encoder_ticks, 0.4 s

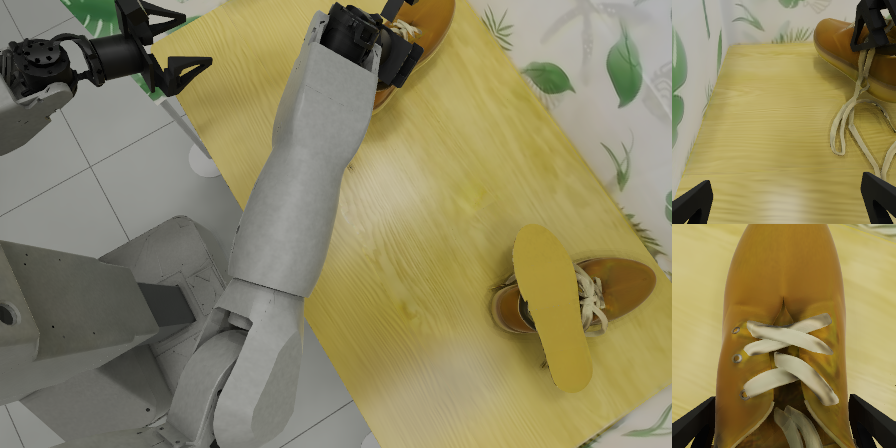R joints -41 -10 54 70 -64 -50 -35, 724 93 110, 55 21 -81, 38 -93 1, 79. L joints -31 3 3 -126 3 27 1, 446 250 145, 93 1 -37, 1 -100 0, 89. Torso joints -275. Base. Camera 436 -223 753, 9 16 -98, 86 -51 0
1576,1940,2660,2846,1319,1478,1649,79,1699,2080,2087,618,2086,2354,2059,89,-275,0,0,2048

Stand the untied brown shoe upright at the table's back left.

1565,2075,2655,2686,1258,1594,1499,39,1699,2080,2087,618,2086,2354,2059,88,-275,0,0,2048
